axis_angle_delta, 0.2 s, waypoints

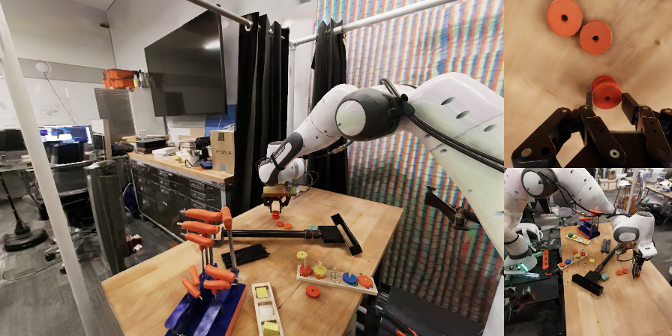R 697 -257 39, 13 -15 -98, 75 66 0, 35. Camera 140 457 474, 68 -69 -24, -71 -70 -2

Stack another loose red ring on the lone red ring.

gripper: 5.1
